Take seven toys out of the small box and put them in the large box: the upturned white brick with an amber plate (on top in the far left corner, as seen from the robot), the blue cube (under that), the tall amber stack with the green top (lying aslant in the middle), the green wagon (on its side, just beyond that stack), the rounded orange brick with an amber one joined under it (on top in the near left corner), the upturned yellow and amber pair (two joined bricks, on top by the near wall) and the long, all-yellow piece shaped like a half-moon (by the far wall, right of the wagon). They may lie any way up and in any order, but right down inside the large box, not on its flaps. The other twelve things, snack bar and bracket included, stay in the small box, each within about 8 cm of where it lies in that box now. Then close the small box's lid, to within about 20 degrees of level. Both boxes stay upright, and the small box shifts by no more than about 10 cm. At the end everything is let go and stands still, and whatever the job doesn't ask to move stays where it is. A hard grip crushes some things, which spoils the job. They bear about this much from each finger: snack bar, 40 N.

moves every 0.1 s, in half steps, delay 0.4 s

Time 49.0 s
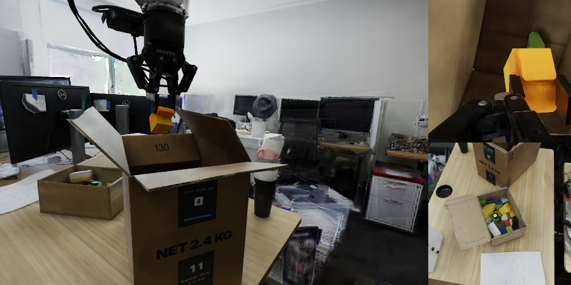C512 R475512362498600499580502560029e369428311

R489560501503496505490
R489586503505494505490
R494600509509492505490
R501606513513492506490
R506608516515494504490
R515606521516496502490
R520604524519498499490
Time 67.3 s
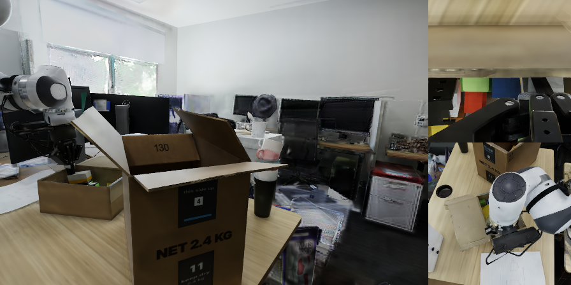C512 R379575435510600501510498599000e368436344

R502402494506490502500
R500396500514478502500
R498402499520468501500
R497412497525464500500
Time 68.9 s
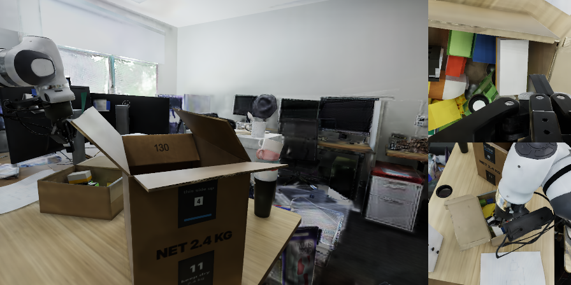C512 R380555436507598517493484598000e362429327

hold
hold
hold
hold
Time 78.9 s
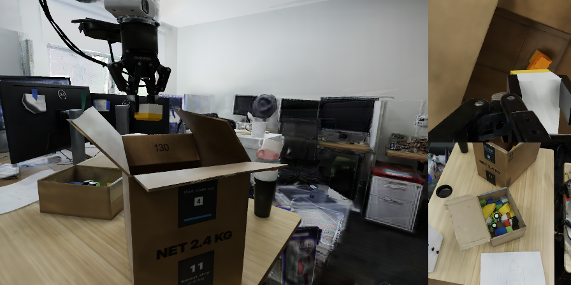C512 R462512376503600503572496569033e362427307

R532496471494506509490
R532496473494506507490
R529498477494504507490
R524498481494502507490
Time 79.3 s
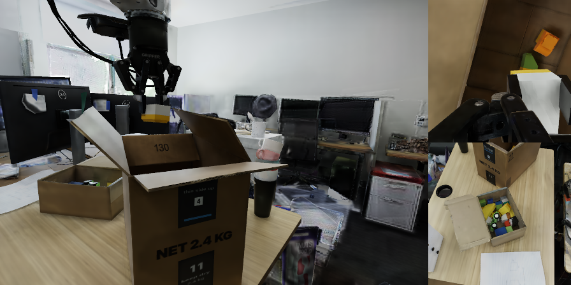C512 R468512369502600502577497564033e364427308

R523498483494502507490
R521498483494502507490
R523496483494502507490
R521498485494502509490
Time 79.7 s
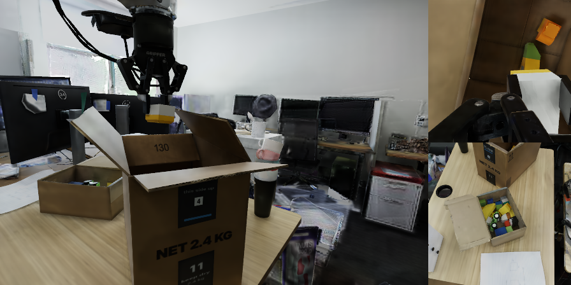C512 R471512365501600502579498561033e365427308

R517498490494500507490
R514498495494498507490
R511498497494498507490
R509498498494498507490
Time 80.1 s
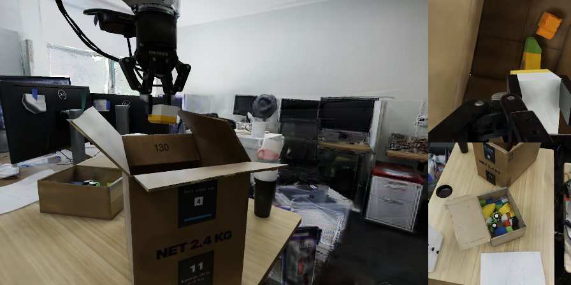C512 R473512363501600502581498559033e365428308

R509498498494498507490
R511498499495498505490
R511500499
R506500500
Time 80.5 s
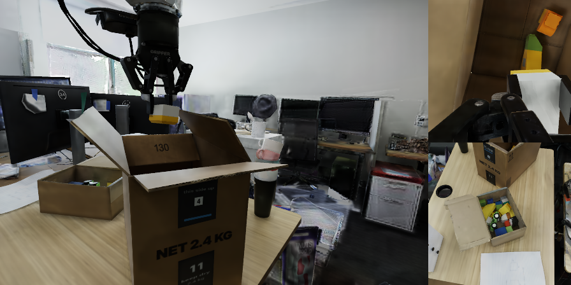C512 R474512362501600501581499559033e366428309

hold
hold
R496498499
R496498499
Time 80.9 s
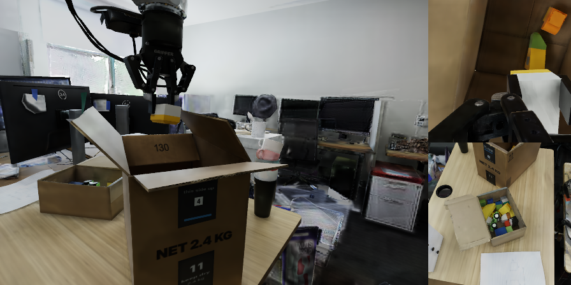C512 R475512362498600499581502559033e368428311

R496498499
R496498499
R496498499
R496498499
R496498499
R496498499
R496500499
R496502499
R496502499
R496504499
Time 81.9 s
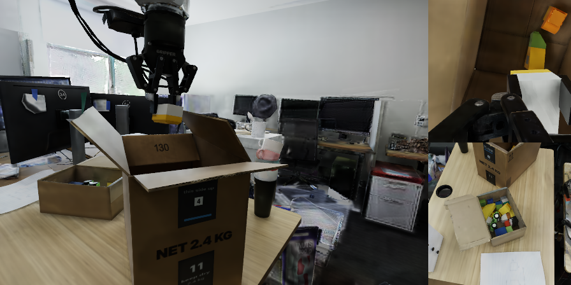C512 R475512362498600499580502559033e369428311

R496504499
R496502499
hold
hold
hold
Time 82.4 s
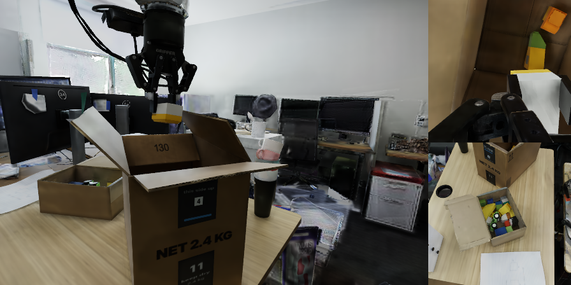C512 R475511362498600499580502559033e369428311

hold
hold
hold
R498528499501498502490
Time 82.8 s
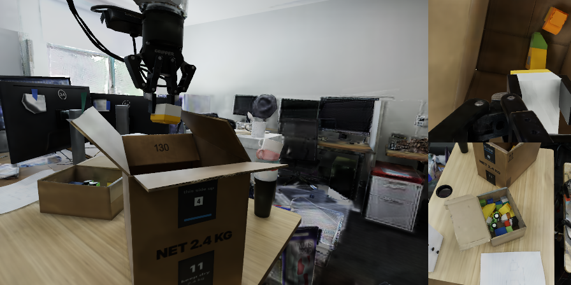C512 R475512362498600499580502559033e369428311

R494556498503496505490
R492580498505494505490
R496594501509492506490
R500600506511494505490
R506600510513494506490
R513600514514496504490
R518598517516498502490
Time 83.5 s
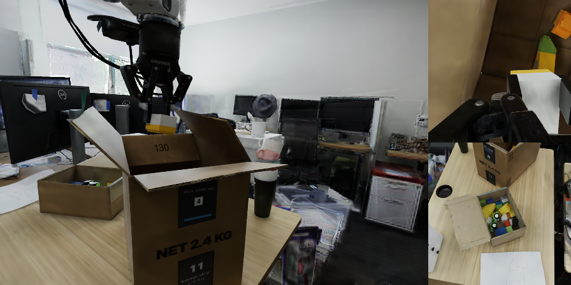C512 R472518360495600498579505561033e369428311

R527596524517500498490
R534596528519502497490
R538594529519506497490
R542594530519508497490
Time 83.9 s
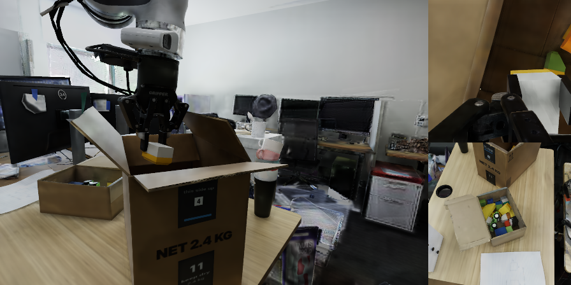C512 R471532360492600502577505564033e372428313

R540594529519514497490
R536596528521518499490
R533596530520526503490
R532596529519532505490
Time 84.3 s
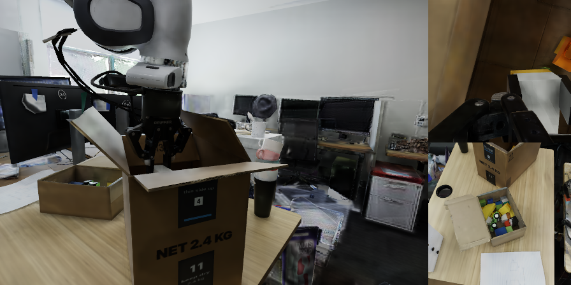C512 R473545363492599511577499564033e377429316

R535592530519538507490
R540588536518542509490
R535584530516536510490
R532578527512526509490
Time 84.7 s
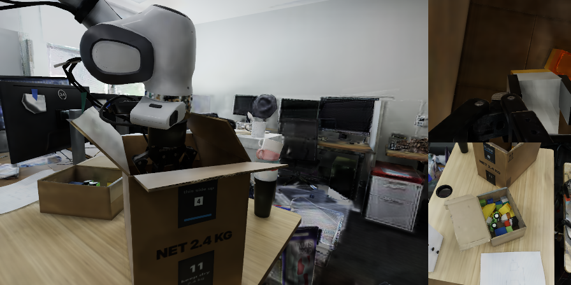C512 R476557368492597522582494556033e384432322

R529570522508518508490
R529550516505512503490
R524542513503508503490
R518534509501506502490
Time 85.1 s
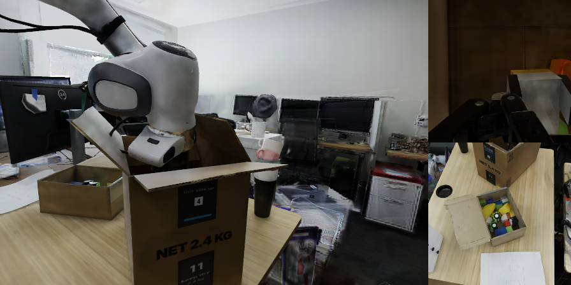C512 R477569371491594532591495540033e391436327

R515532506501504504490
R513530506
R511530507501504504490
R511528507501504504490
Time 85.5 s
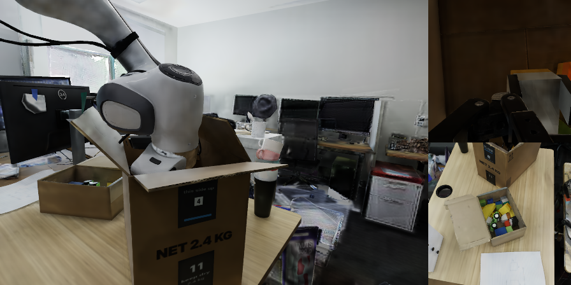C512 R477576372489593534593498536033e396439331

R511528507501504504490
R511526507501504504490
R512520509503504505490
R514516510503504503490
